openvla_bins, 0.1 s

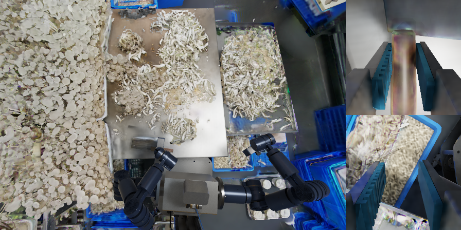R 539 249 1162, 7 39 92, -86 48 -14, 26. L -95 239 1162, -8 13 99, 14 -98 14, 18. Camera 1242, 1 -15 -99

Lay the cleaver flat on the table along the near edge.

128 128 128 128 128 128 69 136 137 129 127 126 120 0
